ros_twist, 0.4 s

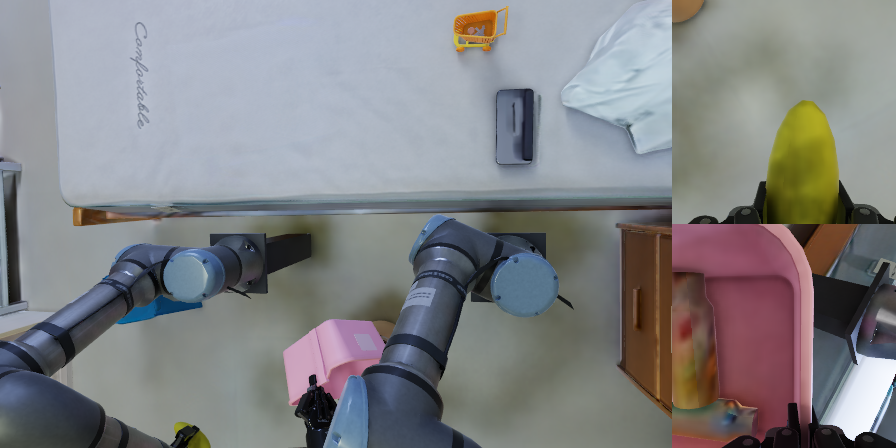R -277 111 582, 76 31 -57, 36 53 77, 7. L -496 497 527, 0 0 -100, -87 49 1, 46. Camera 151 -197 1535, -4 25 -97, -2 -97 -25

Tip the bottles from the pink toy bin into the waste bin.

right_twist: {linear: {x: -0.020, y: -0.008, z: -0.008}, angular: {x: 0.03, y: -0.02, z: 0.06}}
right_gripper: {position: 0.000}
left_twist: {linear: {x: 0.000, y: 0.000, z: 0.000}, angular: {x: 0.00, y: 0.00, z: 0.00}}
left_gripper: {position: 0.006}
